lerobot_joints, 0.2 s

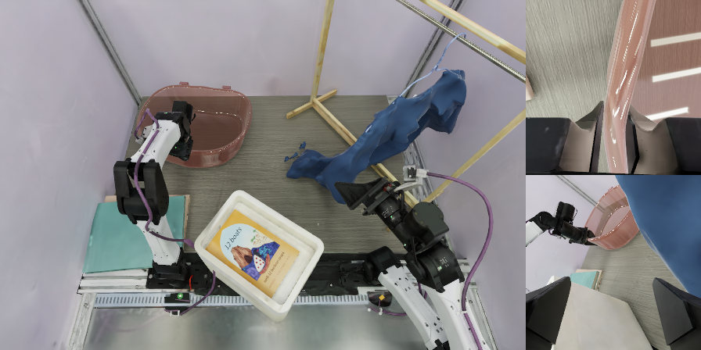R joints 23 14 40 -29 -6 46, 163 -187 303, 87 49 -5, 30 -62 -72, 89. L joints -4 107 88 -59 -24 -85, 400 316 103, 21 40 -89, 98 -14 17, 18. Camera -171 22 956, 49 1 -87, -1 -100 -2
{"right_j1.pos": 23.1, "right_j2.pos": 14.0, "right_j3.pos": 40.1, "right_j4.pos": -29.2, "right_j5.pos": -6.2, "right_j6.pos": 46.5, "right_grip.pos": 100, "left_j1.pos": -3.7, "left_j2.pos": 107.0, "left_j3.pos": 88.0, "left_j4.pos": -58.9, "left_j5.pos": -24.4, "left_j6.pos": -85.5, "left_grip.pos": 20}

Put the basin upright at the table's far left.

{"right_j1.pos": 23.1, "right_j2.pos": 14.0, "right_j3.pos": 40.1, "right_j4.pos": -29.2, "right_j5.pos": -6.2, "right_j6.pos": 46.5, "right_grip.pos": 100, "left_j1.pos": -3.1, "left_j2.pos": 111.4, "left_j3.pos": 93.7, "left_j4.pos": -67.6, "left_j5.pos": -28.7, "left_j6.pos": -99.4, "left_grip.pos": 0}
